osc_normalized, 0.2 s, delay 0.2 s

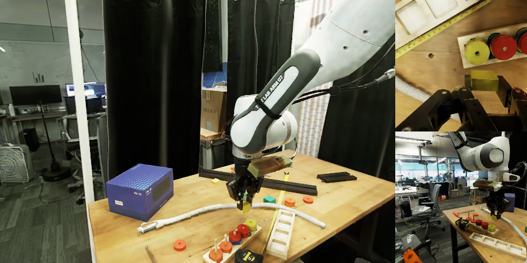R 490 -68 84, 1 1 -100, 22 97 2, 32. Camera 134 470 486, 70 -67 -24, -70 -72 -3

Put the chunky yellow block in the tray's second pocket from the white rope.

[-0.106, -0.112, -0.038, 0.001, 0.002, 0.212, 1.00]
